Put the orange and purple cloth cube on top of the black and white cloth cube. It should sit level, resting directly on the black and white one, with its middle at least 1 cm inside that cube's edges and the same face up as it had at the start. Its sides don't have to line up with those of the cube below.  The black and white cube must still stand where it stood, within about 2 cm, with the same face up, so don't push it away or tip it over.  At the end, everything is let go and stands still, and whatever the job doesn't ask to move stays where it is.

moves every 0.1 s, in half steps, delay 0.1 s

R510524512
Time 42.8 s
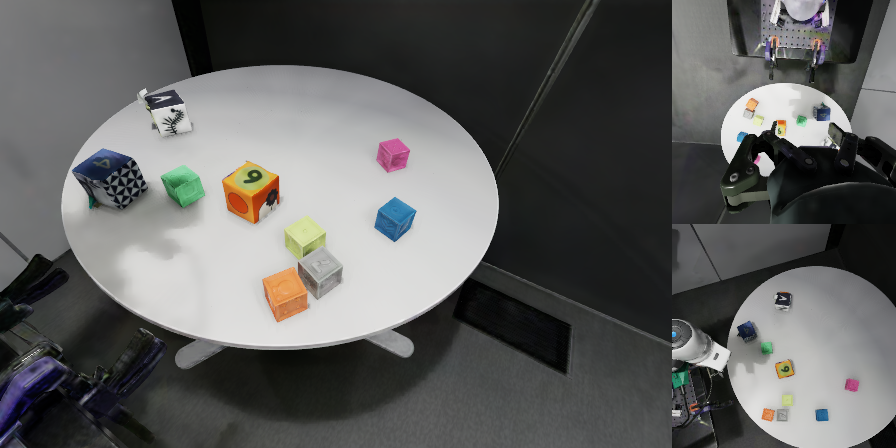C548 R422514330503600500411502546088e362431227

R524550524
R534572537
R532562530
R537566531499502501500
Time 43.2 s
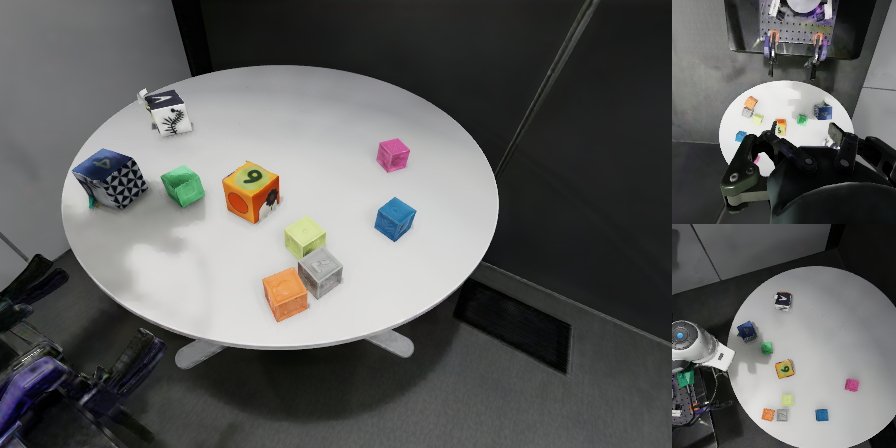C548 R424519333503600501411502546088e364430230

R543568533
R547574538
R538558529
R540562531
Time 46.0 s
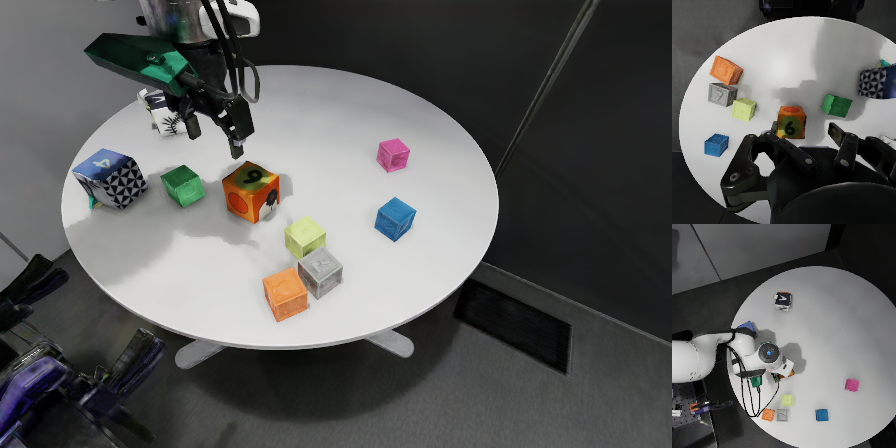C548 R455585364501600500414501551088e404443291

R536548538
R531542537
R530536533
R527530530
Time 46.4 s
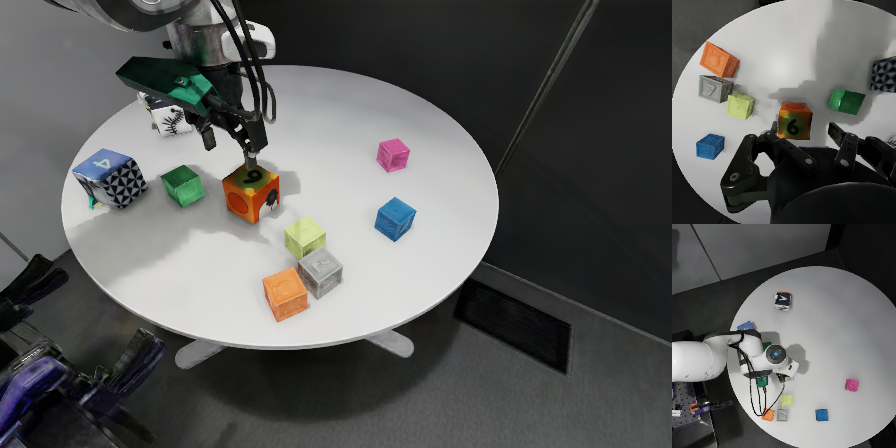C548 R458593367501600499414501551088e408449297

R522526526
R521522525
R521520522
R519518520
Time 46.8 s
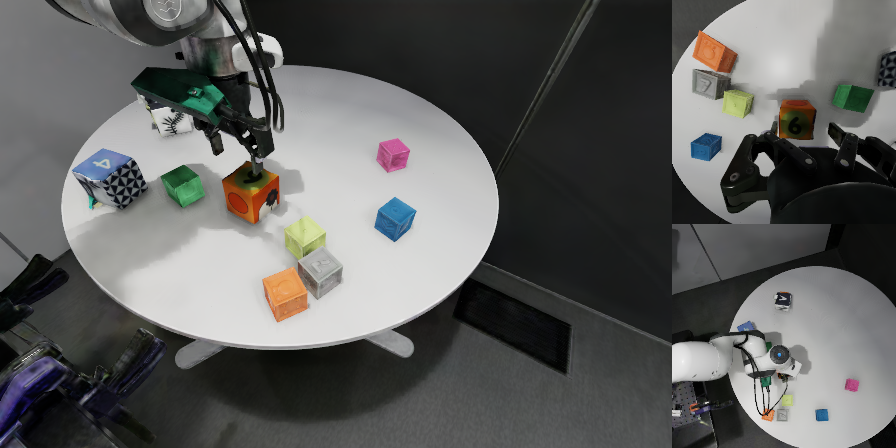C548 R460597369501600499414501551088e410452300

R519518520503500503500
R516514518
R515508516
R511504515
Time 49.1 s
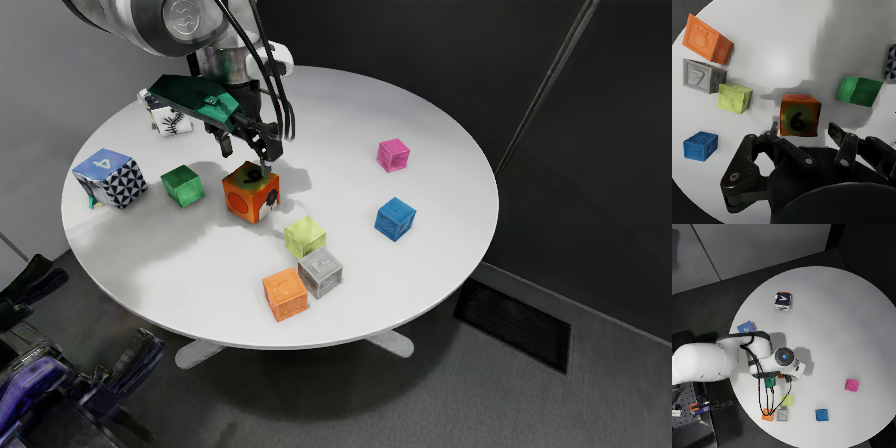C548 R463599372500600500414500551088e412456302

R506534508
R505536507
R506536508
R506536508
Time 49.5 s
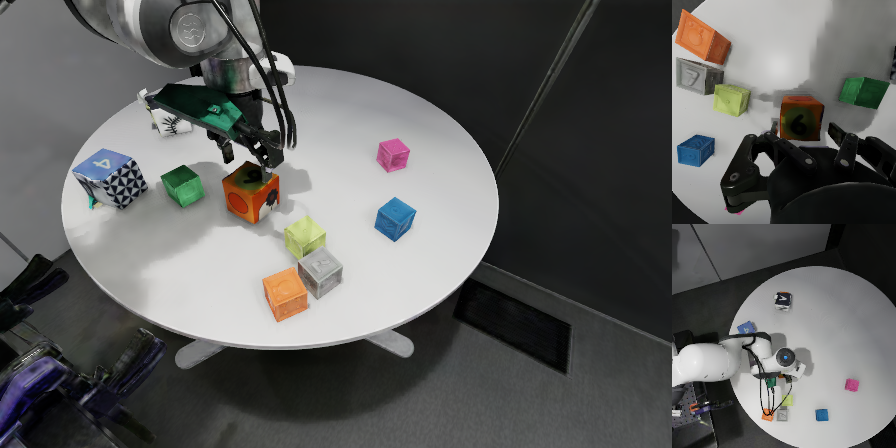C548 R463603372499600499414499551088e413458304

R508534510
R508534510
R508534510
R508532510
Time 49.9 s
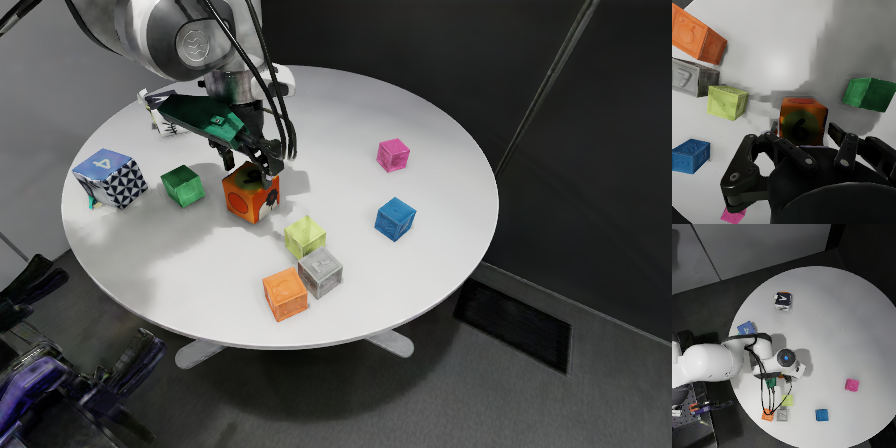C548 R462608371498600498414499551088e415461305

R508528510
R506526508
R505524507506502497500
R505524507506502497500
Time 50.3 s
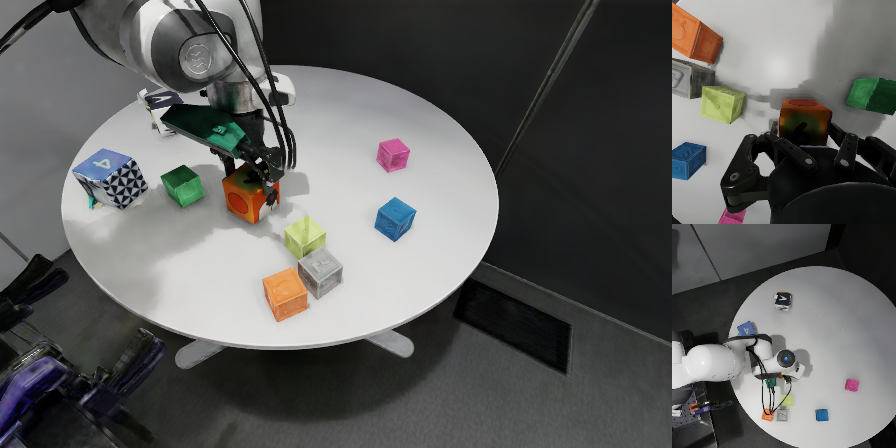C548 R462611371498600498414499551088e415463306

R505518507
R506514508
R506510508
R506506508
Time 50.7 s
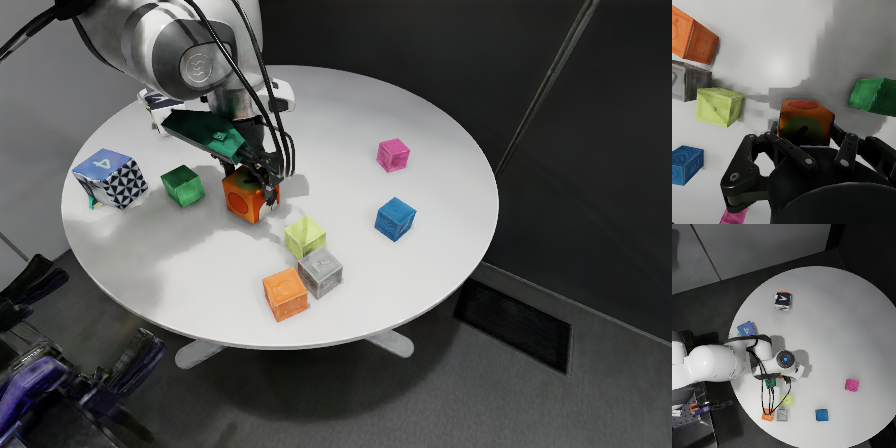C548 R462613371498600499414499551088e416464307

R506506508
R506506508
R505506507
R503506503
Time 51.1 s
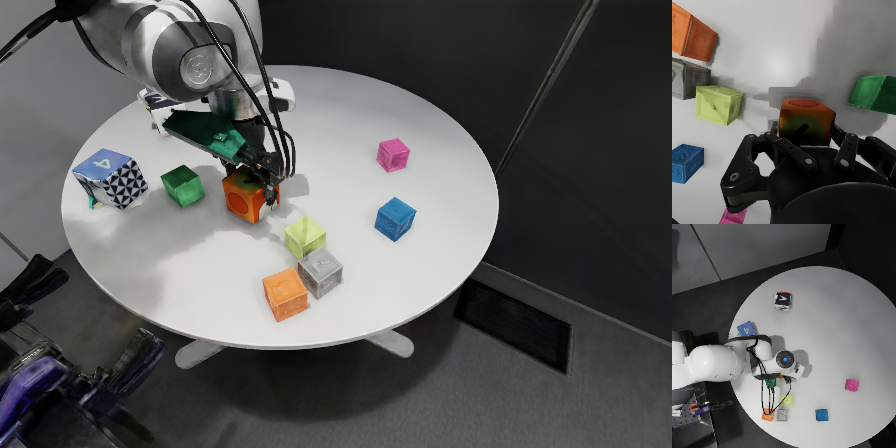C548 R463613372499600500414499551088e416464307

hold
hold
hold
hold
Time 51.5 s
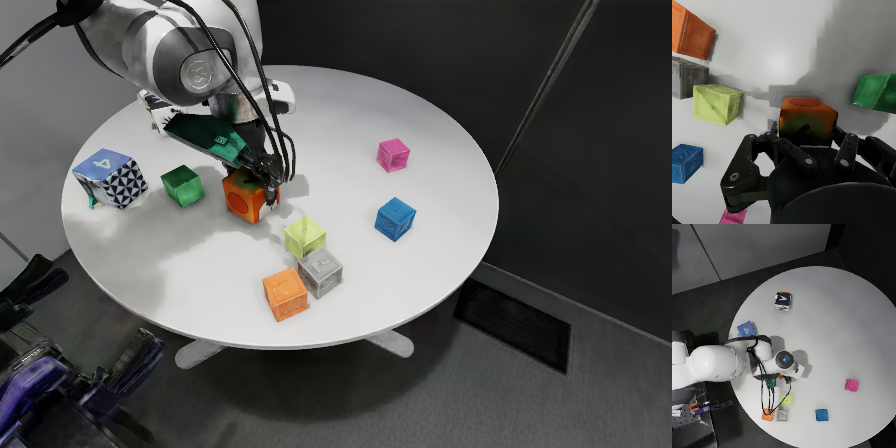C548 R463614372500600501414499551088e416465307

hold
R500498500500500500460
R500498500500500500460
R500498500500500500460
R500498500500500500460
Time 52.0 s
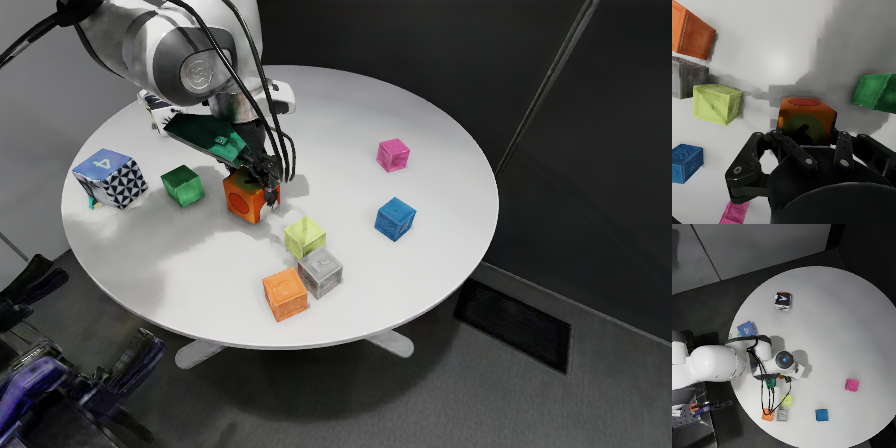C548 R463614372500600501414499551068e416465307

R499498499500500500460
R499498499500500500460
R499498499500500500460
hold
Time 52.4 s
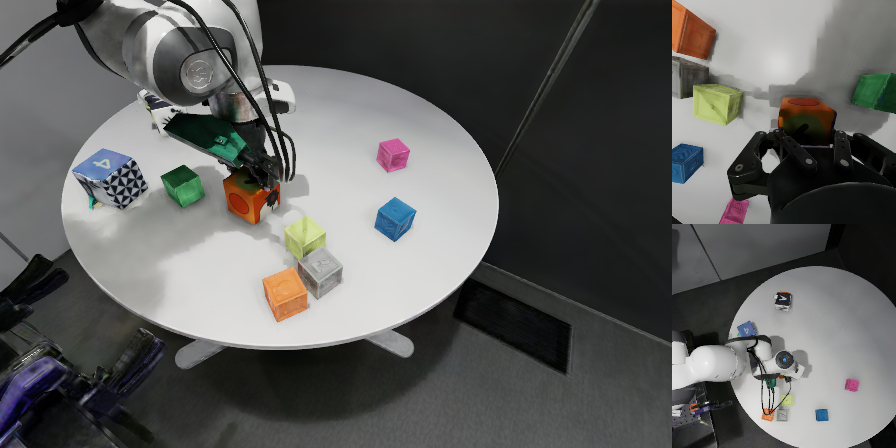C548 R463613372500600501414499551068e416464307

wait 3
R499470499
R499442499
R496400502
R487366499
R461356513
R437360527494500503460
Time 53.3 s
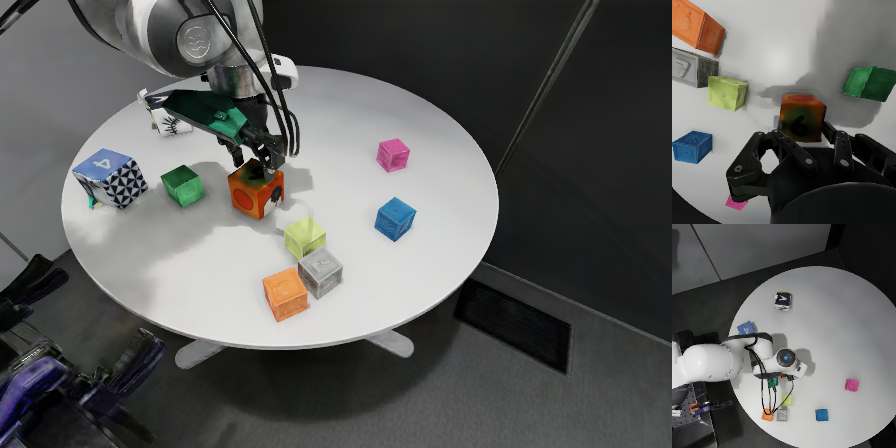C548 R464602376501600503414499551065e414459304

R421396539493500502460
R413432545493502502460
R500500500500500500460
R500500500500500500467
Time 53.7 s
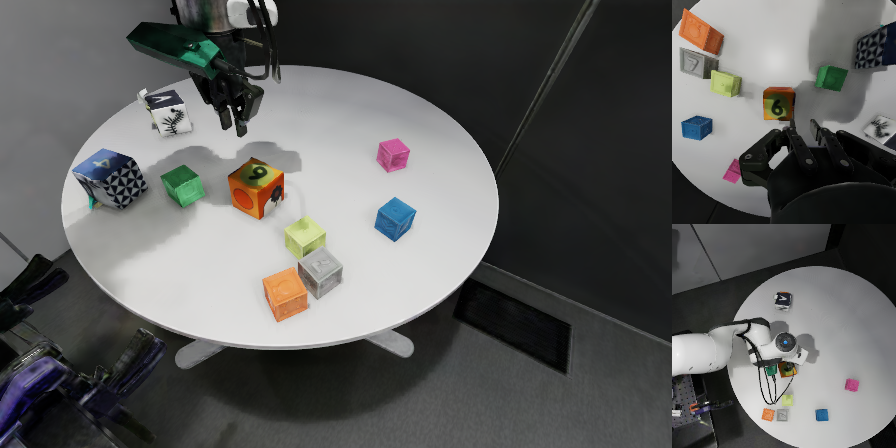C548 R455586384500600504413498550027e407451300

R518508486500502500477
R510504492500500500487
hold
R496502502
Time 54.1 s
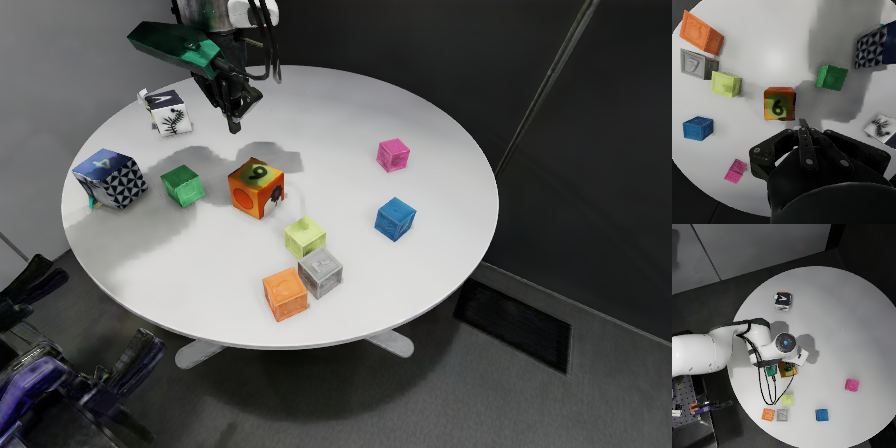C548 R457586383500600504414498551000e407451300

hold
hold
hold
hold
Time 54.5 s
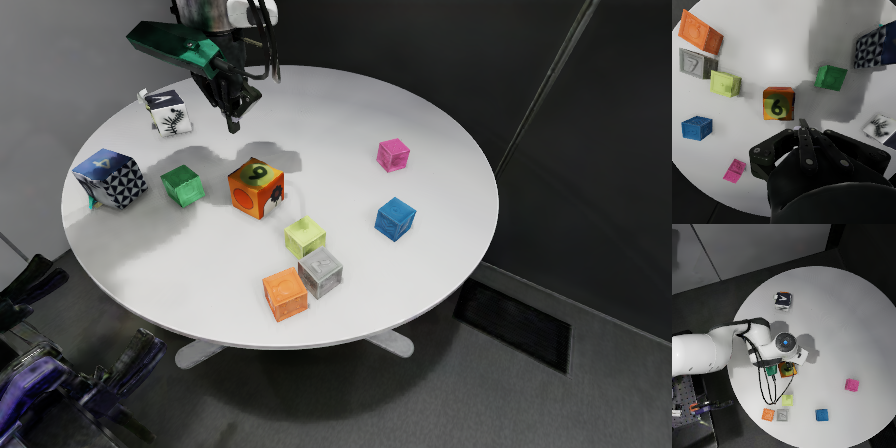C548 R456586383500600504414498550000e407451300

R511518488499500499540
R522534479497502500540
R530544470496502499540
R534548469496502499540
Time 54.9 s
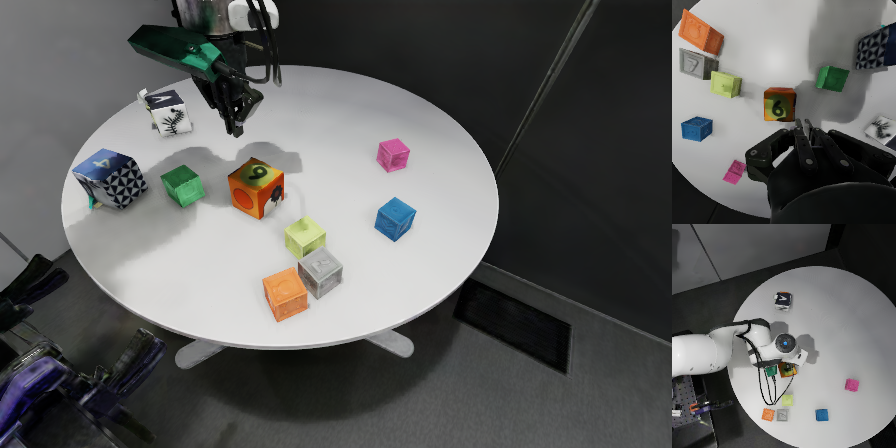C548 R457588382500600503414498550017e408451300

R531544472496502499540
R523530481497500500540
R521524486499500499540
R518518489499500499538
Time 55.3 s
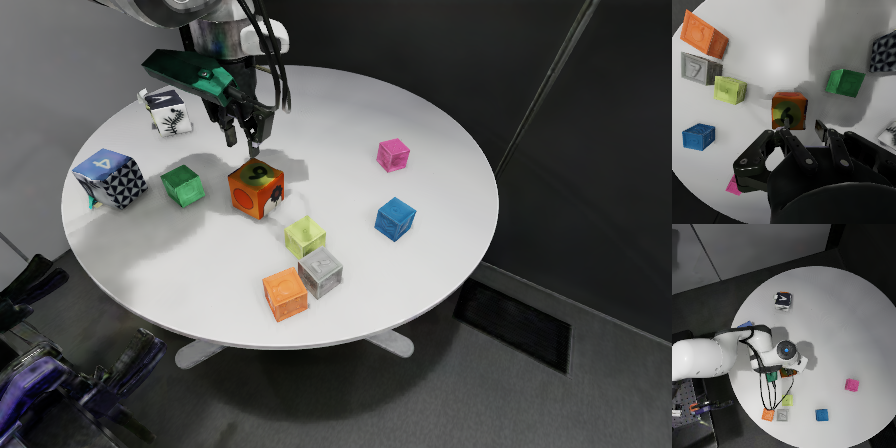C548 R461594378499600502414499551055e410454302

R518518492499500499528
R518518489499500499519
R518518489499500499509
R521520489
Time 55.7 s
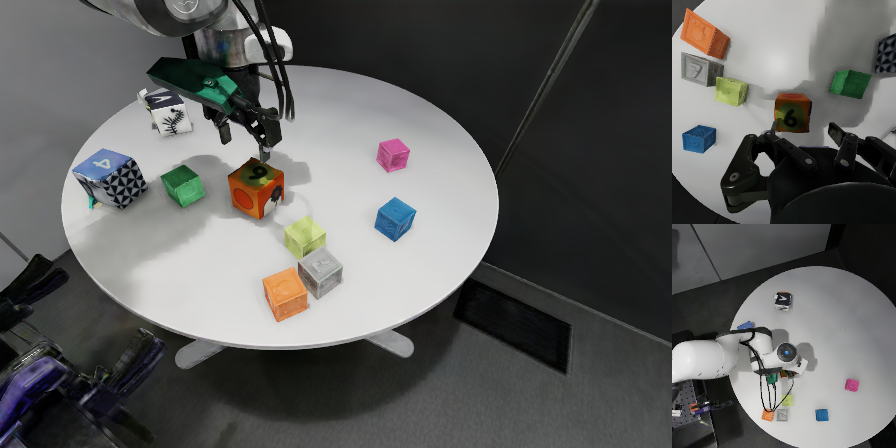C548 R462596376499600501414499551088e411455302

R519518491
R515514492
R511510497
R510506498
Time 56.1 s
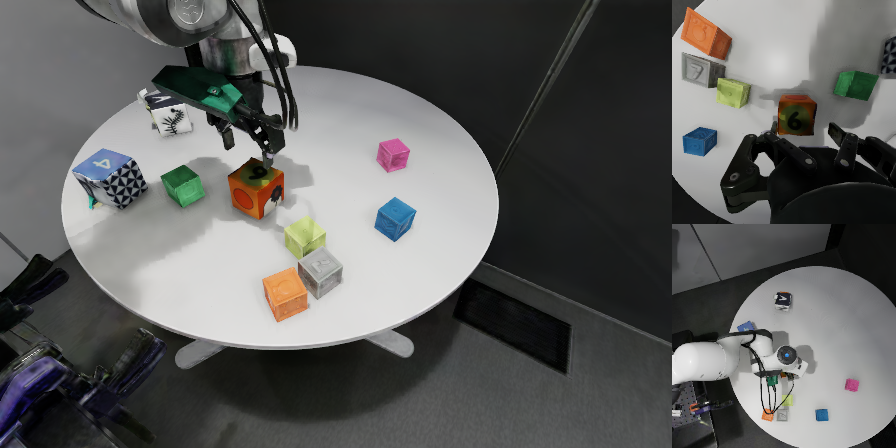C548 R463597375499600501414499551088e412456302

R508504500
R508504500
R508504500
R507504501
R506502503
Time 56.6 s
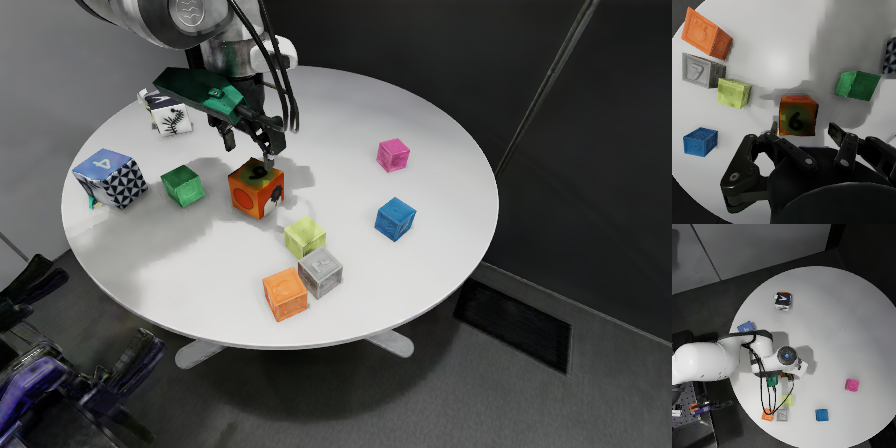C548 R464598374500600501414499551088e412456302

R504500504
R503500503
hold
hold
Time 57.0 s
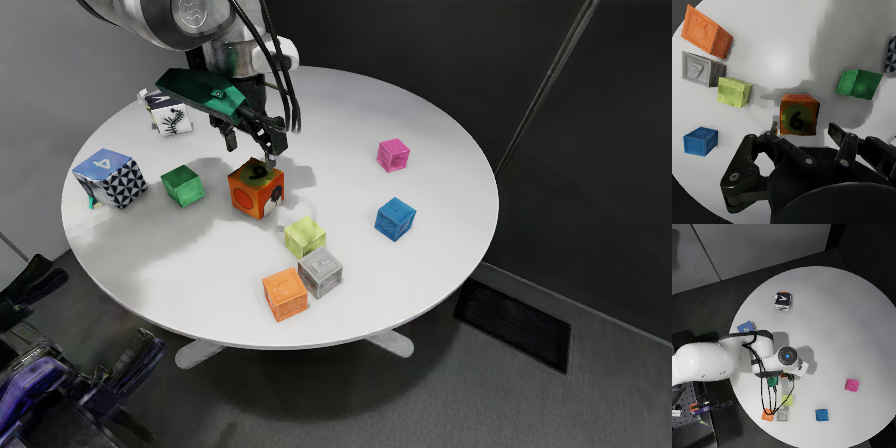C548 R464598375500600501414499551088e413457303

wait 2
R503508500497502500500
R506516503
R507524504
R506530505
R503532506
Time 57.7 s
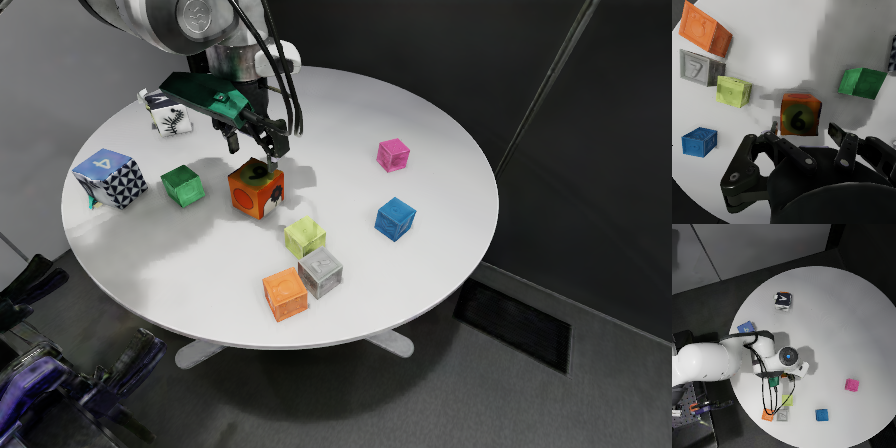C548 R465600375500600501414499551088e413458303

R502532504
R502530504
R502530504
R502530504
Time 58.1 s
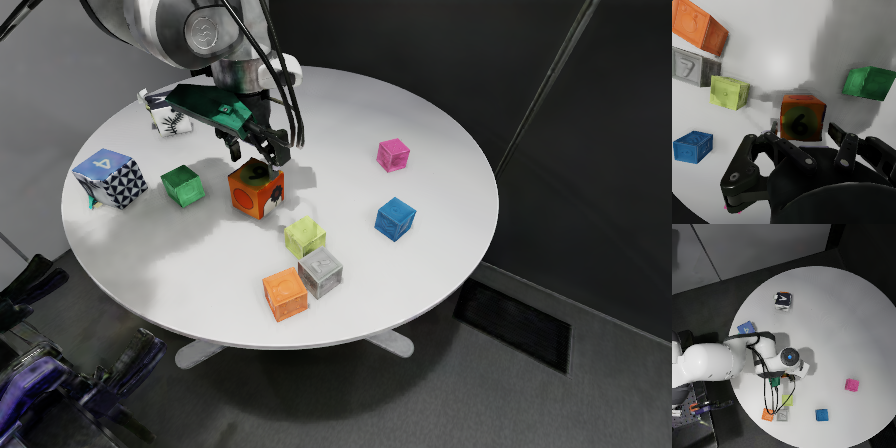C548 R465605375499600500414499551088e415461305

R502530504
R502528504
R502526504
R500520503
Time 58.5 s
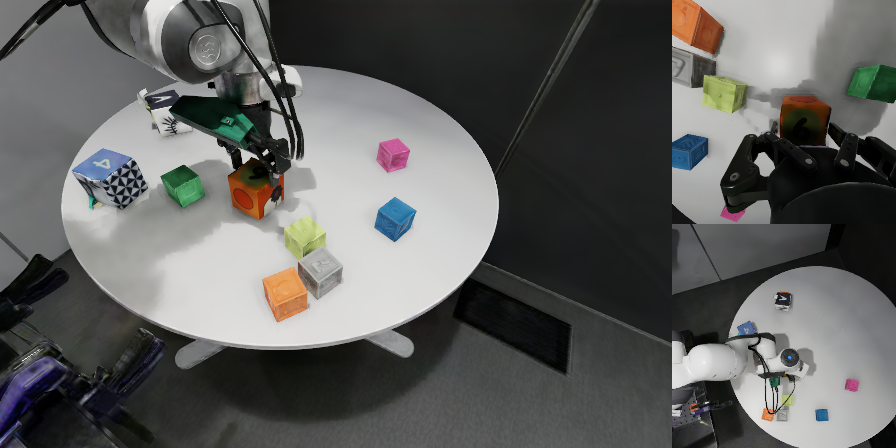C548 R465609375499600500414499551088e416464307

R500518503
R499518501
R497518500
R499514501
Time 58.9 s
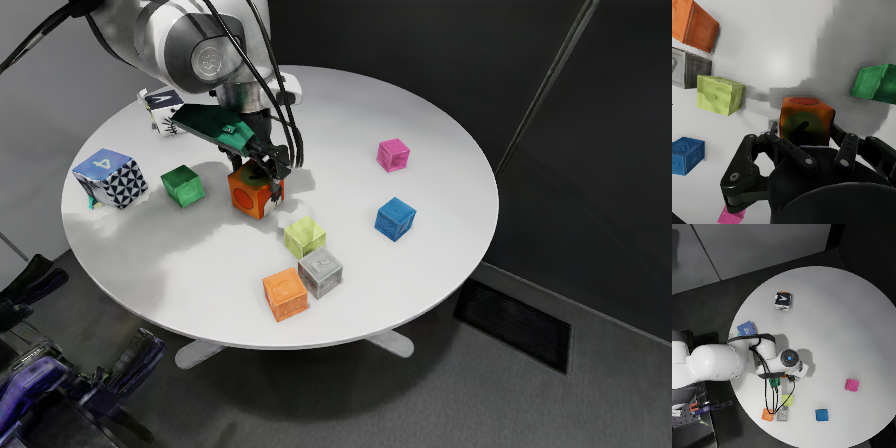C548 R465612375499600500414499551088e416466308

R499508501
hold
hold
hold
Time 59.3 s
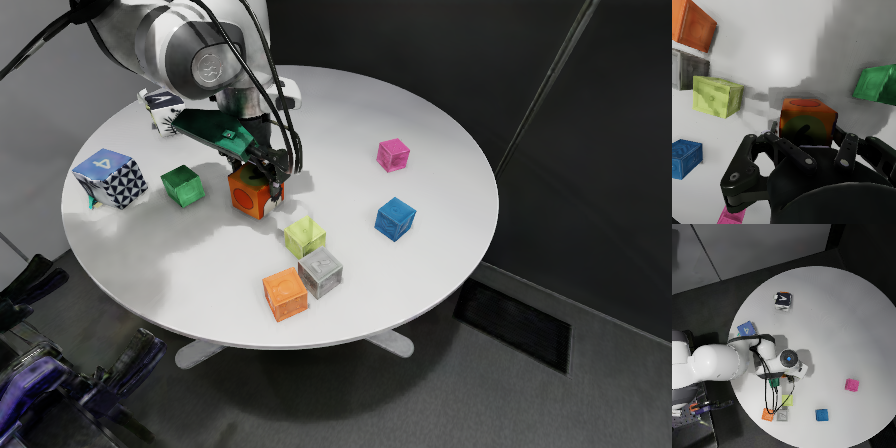C548 R465613375499600500414500551088e417466308

hold
hold
hold
hold
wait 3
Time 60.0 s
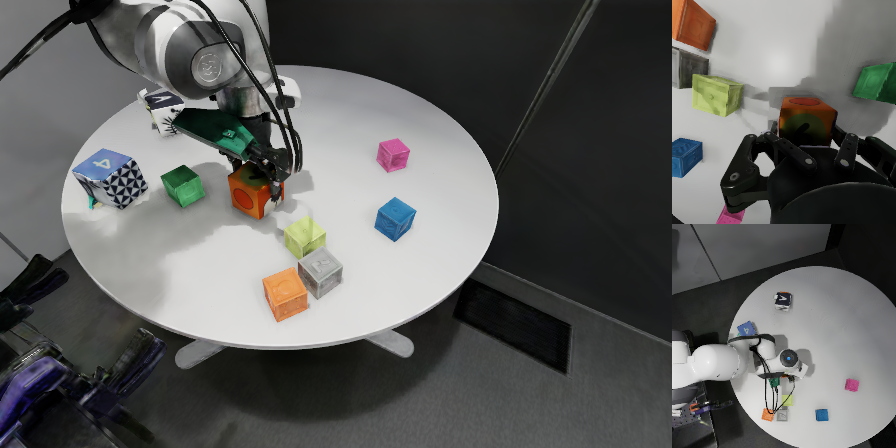C548 R465613375500600500414500551088e417466308

hold
hold
hold
R500500497500500500460
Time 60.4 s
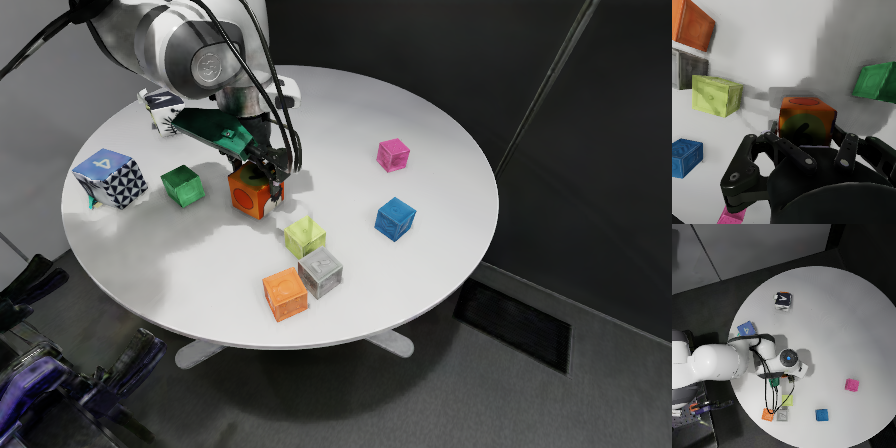C548 R465613375500600500415500552088e417466308

R500500497500500500460
R500500497500500500460
R500500497500500500460
R500500497500500500460
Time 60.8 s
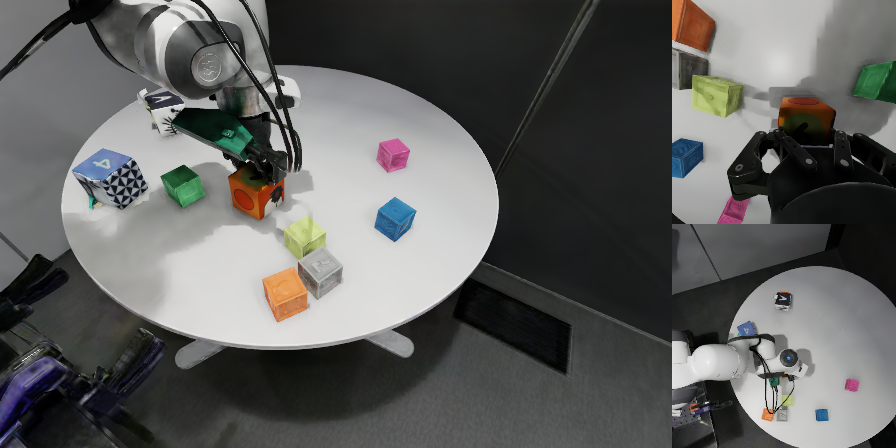C548 R465613375500600500415500552068e417466308

R500500497500500500460
R500500497500500500460
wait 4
R500472497
R499444499
R496400502
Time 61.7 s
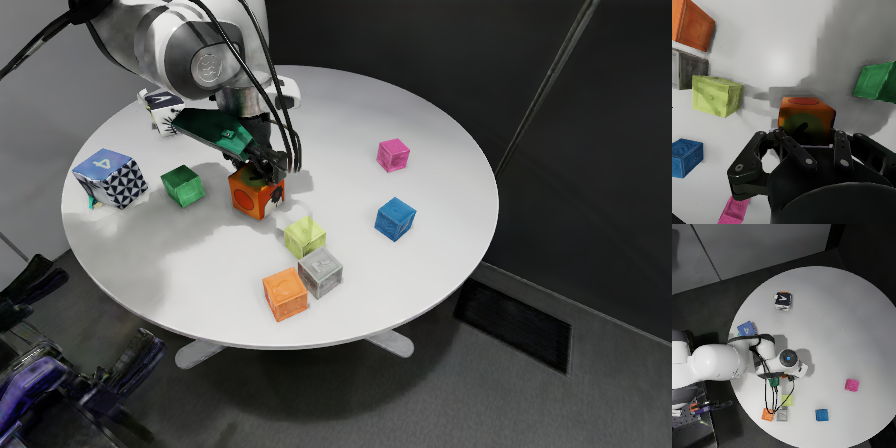C548 R465613375500600500415500552068e416465308

R489362503
R465348517
R441348532
R421384545
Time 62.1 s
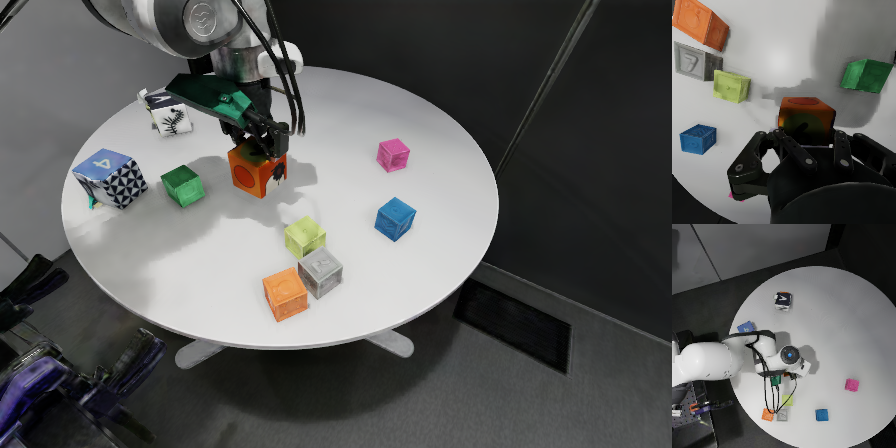C548 R466598379501600502415500552068e413459304

R410420551
R412450552494498503490
R416474553494500503490
R423482557
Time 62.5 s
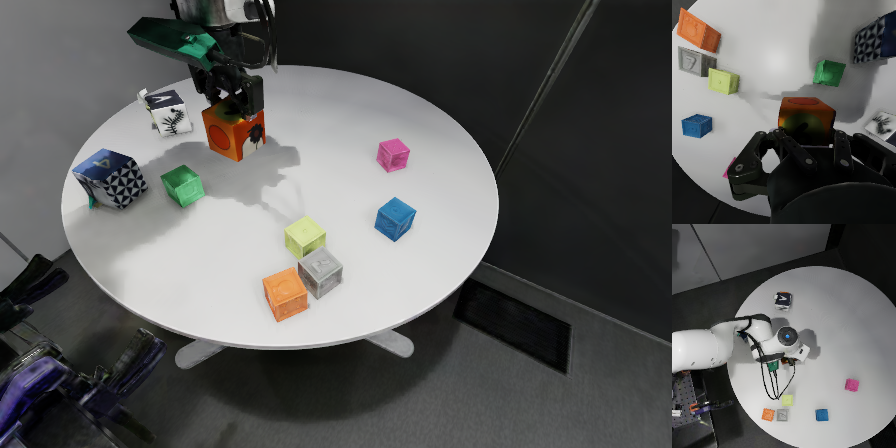C548 R454586387501600502414500552068e406452303

R428484564
R430486571
R431490575
R431496578
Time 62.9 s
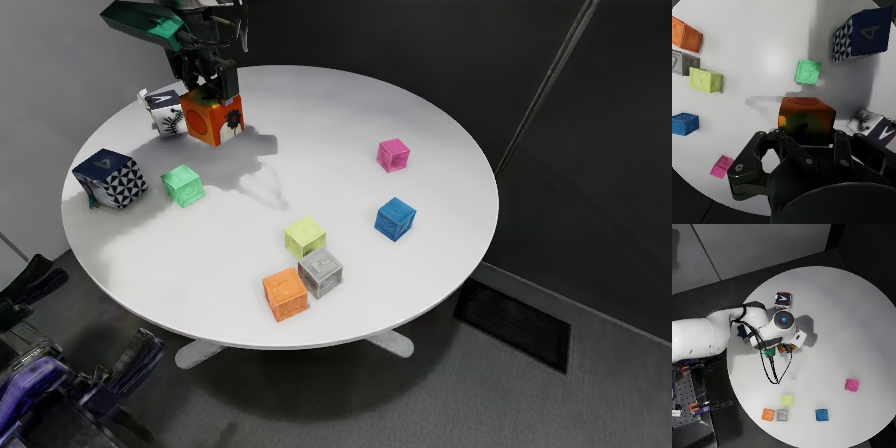C548 R441584396501600502415500552068e401453306

R430500580
R430500580
R431500581
R431500581
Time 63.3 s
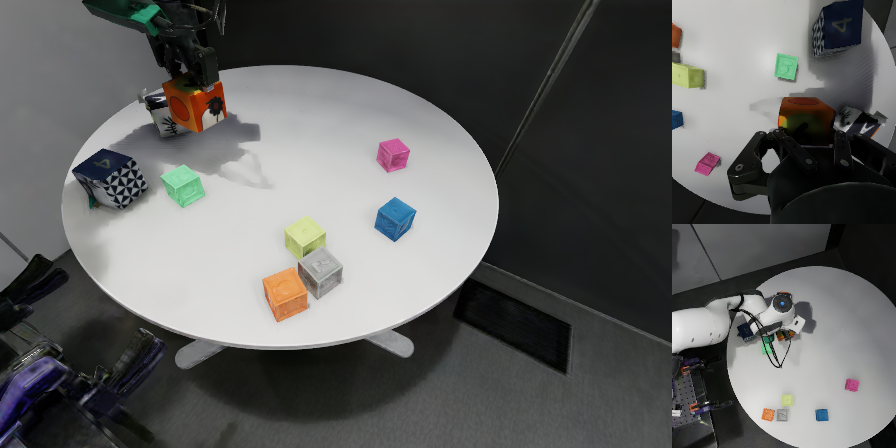C548 R431584406501600502415500552068e398456310

R430500582
R430500582
R430498582
R430498582
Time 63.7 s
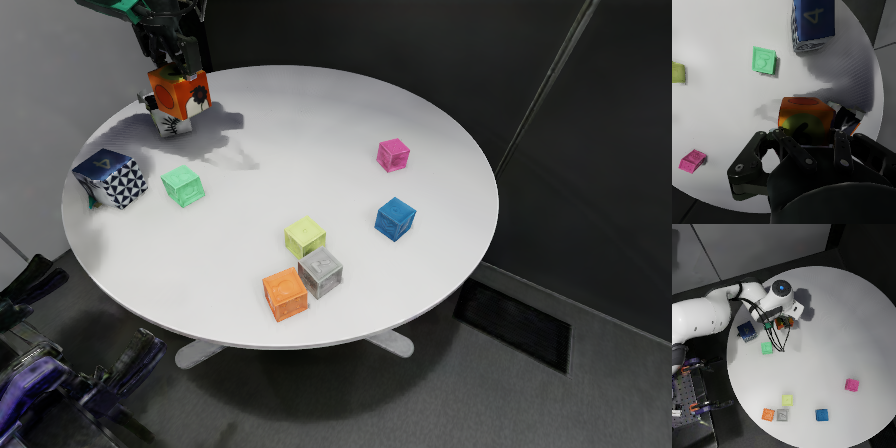C548 R422584415501600502415500552068e395460314

R430498582
R429502584
R430506582
R434508578
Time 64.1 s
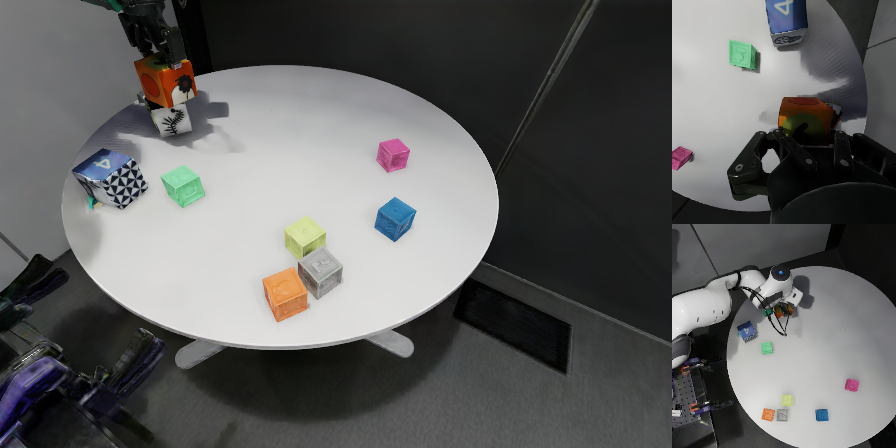C548 R411584425501600501415500552068e391466319

R449506565
R460514553
R469520545
R473522538
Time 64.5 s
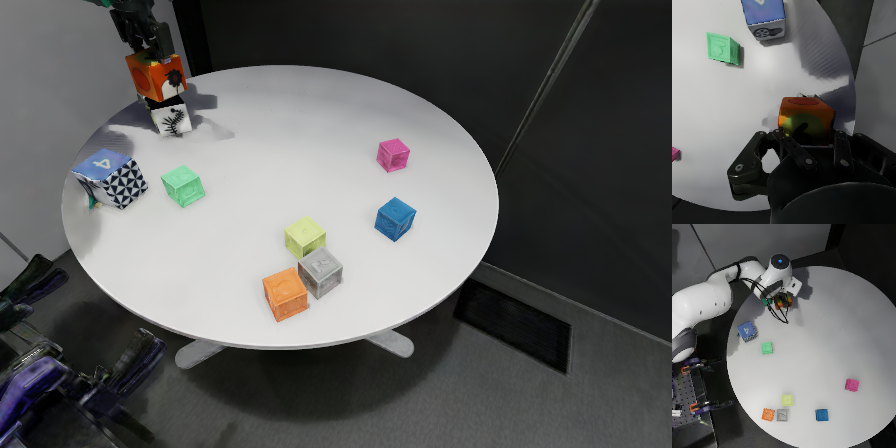C548 R404586433501600501415500552068e388473323

R475520534
R476516529
R477512525
R478508524
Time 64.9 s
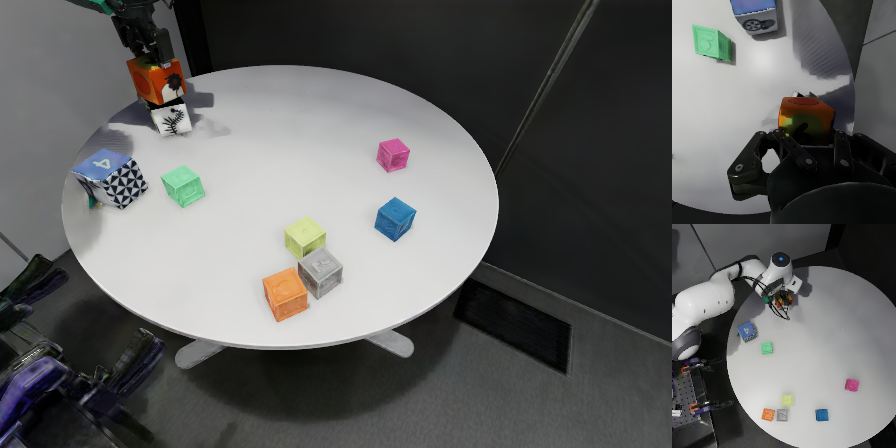C548 R401590436501600501415501552068e387478326

R480506522
R480506522
R480506519
R484502515
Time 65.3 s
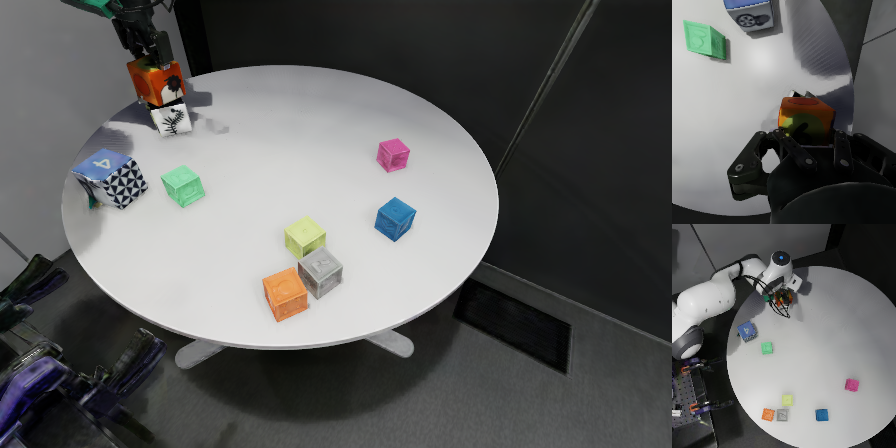C548 R400591438501600501415501552068e387481327

R486500512
R488496510
R488494508
R488492508
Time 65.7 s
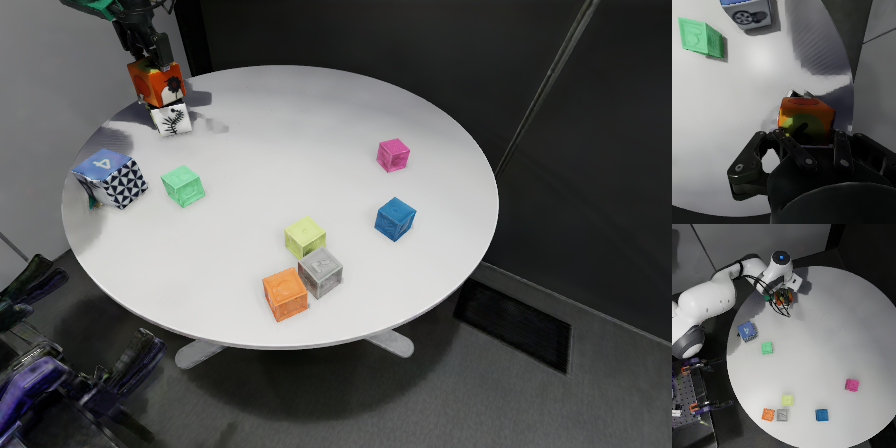C548 R399592439501600501415501552068e387483328

R489494506
R490494508
R493496507
R497498506
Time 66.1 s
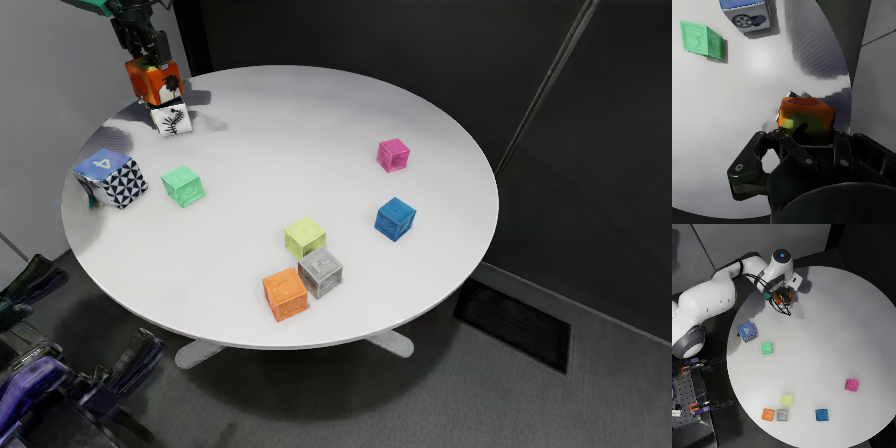C548 R398592439501600500415501552068e387484328

hold
hold
hold
hold
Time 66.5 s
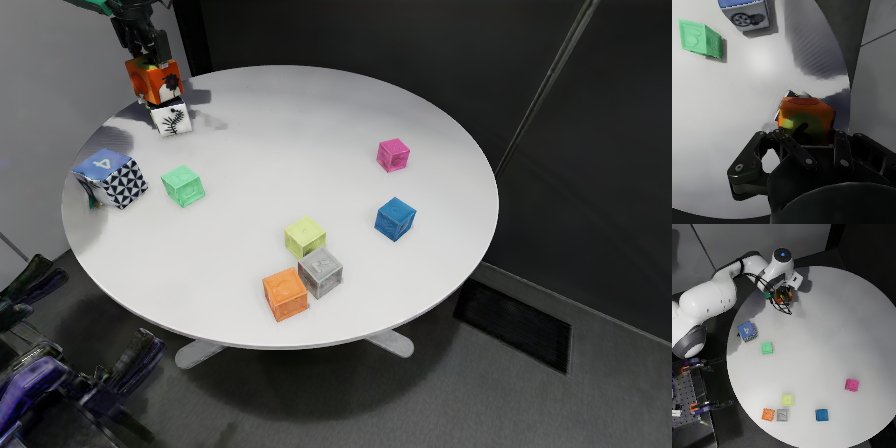C548 R398592440500600500415501552068e387485328

hold
R503504497
R505510494
R505514494
R505514494
R504510496501498501520
R504506498501498501520
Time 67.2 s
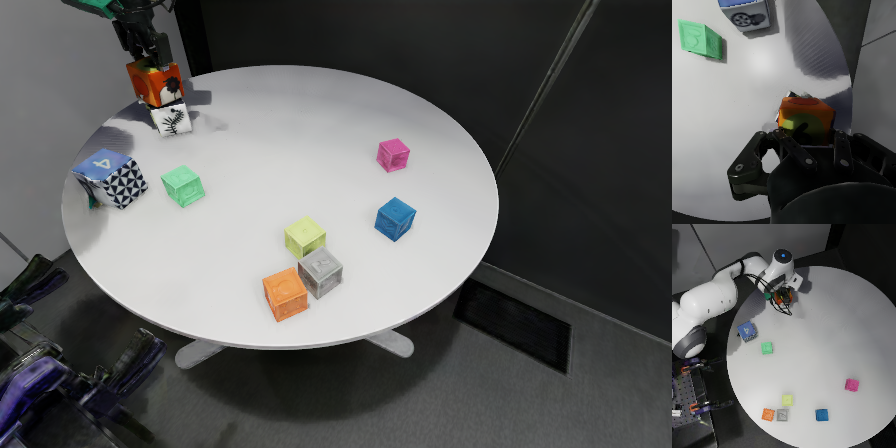C548 R398593440500600499415501552068e387486329

R503504500501498501520
R501502501501498501513
hold
hold
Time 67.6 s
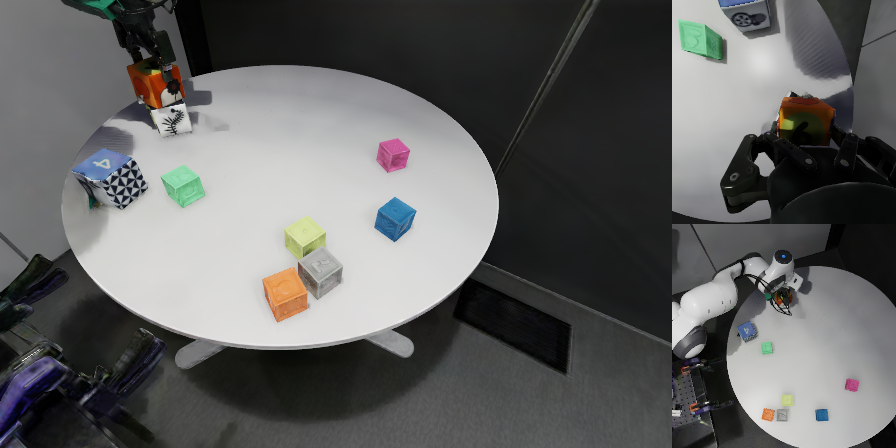C548 R399593439500600499415501552088e387486329

hold
hold
hold
hold
hold
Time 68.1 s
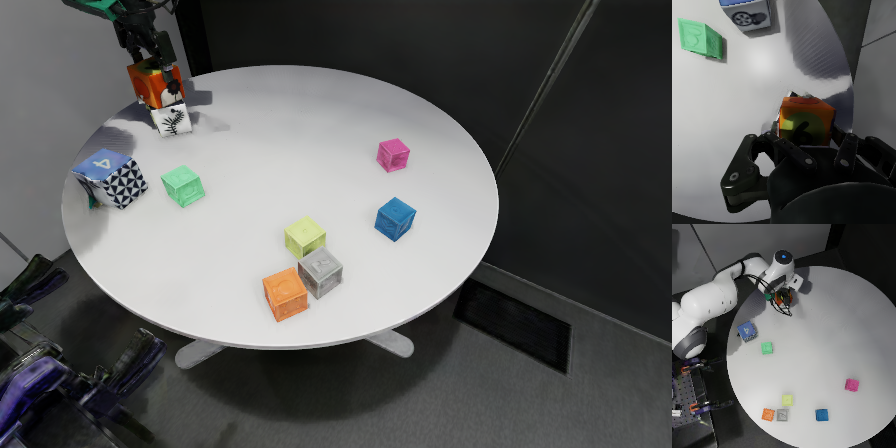C548 R399593440500600499414501552087e387486329

hold
R499474499
R499448499
R500402497
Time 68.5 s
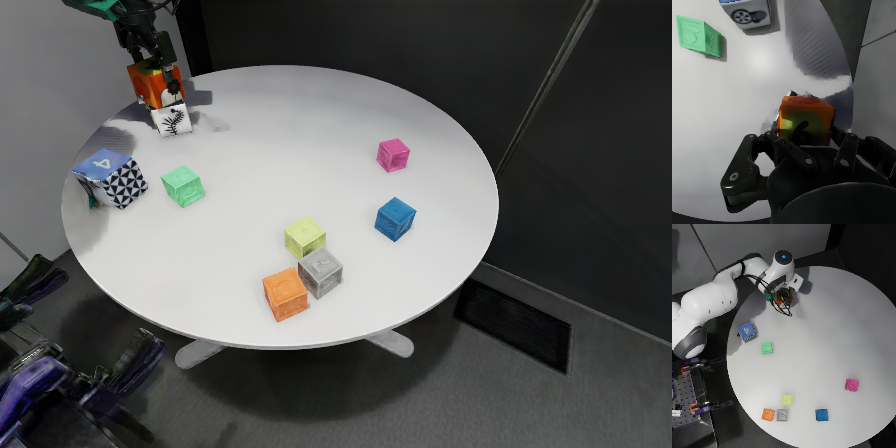C548 R399593440500600500414500551087e387485328

R500362494
R498382487
R496416480
R495460476
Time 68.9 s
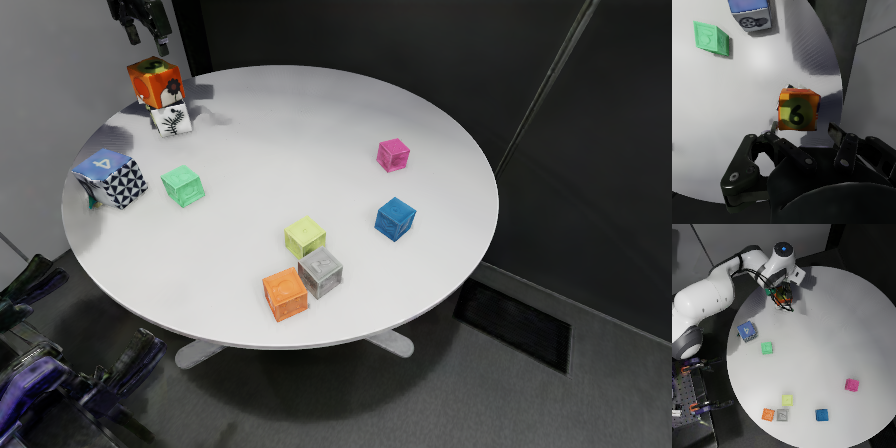C548 R399579443500600502414499551087e387480327

R495490476493500502500
R496500475493500502500
R496498478
R498492482
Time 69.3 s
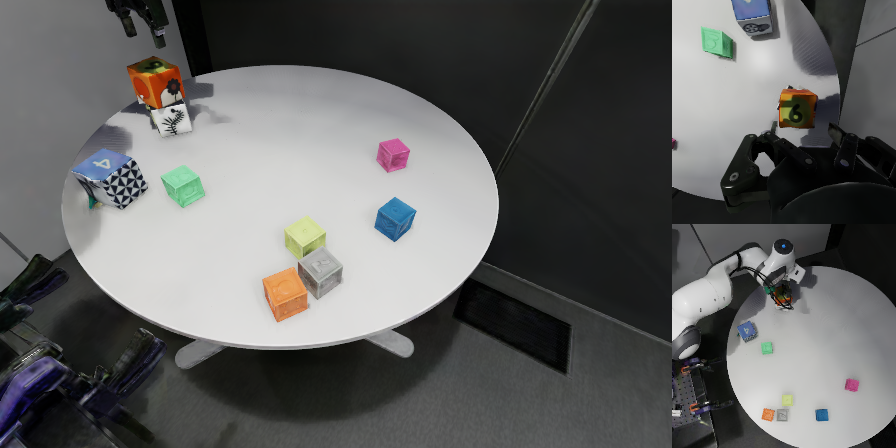C548 R399577441500600501414500551087e387478326

R498488487
R497488492
R498490496
R500496497
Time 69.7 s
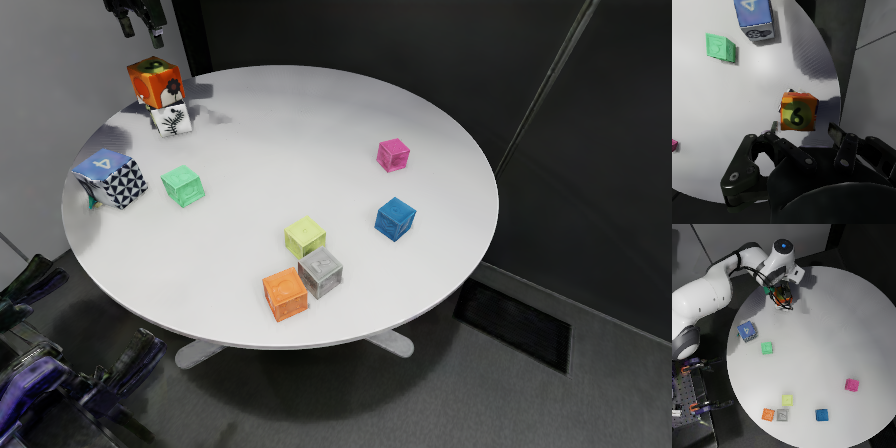C548 R399576440500600500414500551087e387477325

hold
R500504500
R501504501
R502504504
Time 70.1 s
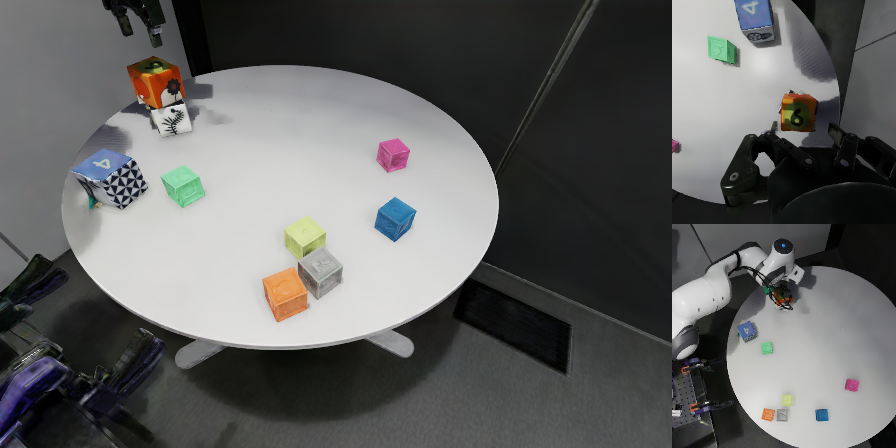C548 R399575439499600499414500551087e387476325

R502502504
R500502506
R500502506
R500502506
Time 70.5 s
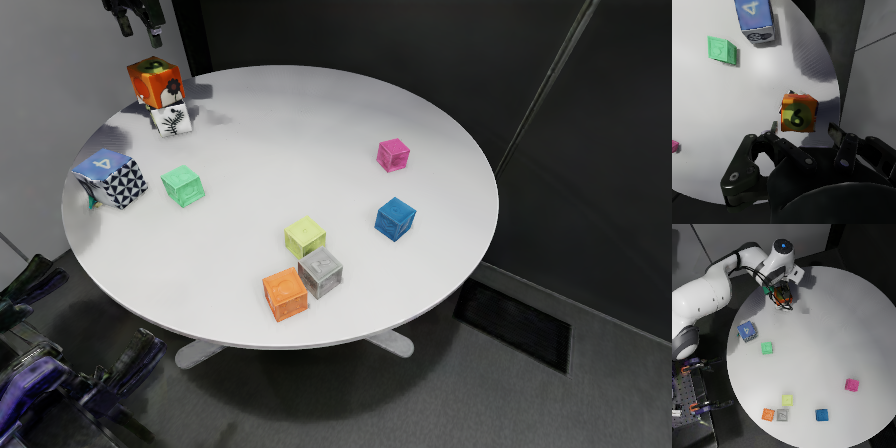C548 R399575439499600499414500551087e387476325

R500502506
R500502506
R500502506
R500502506
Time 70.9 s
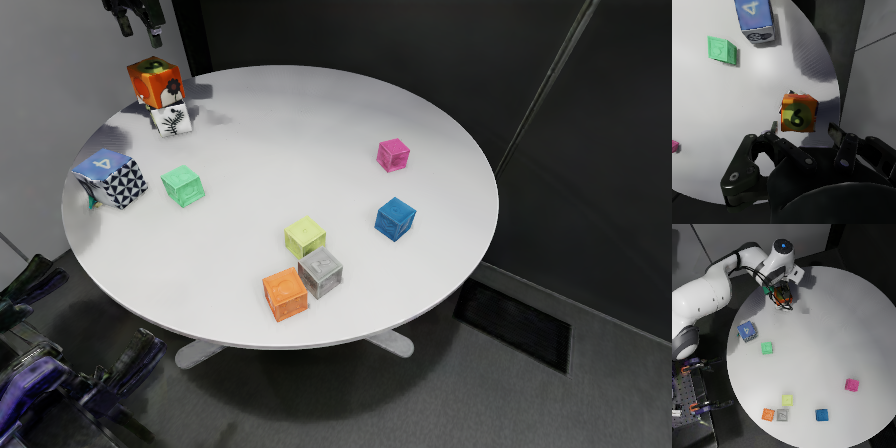C548 R399575439499600499414500551087e387476325

R500502506
R500502506
R500502506
R502502504
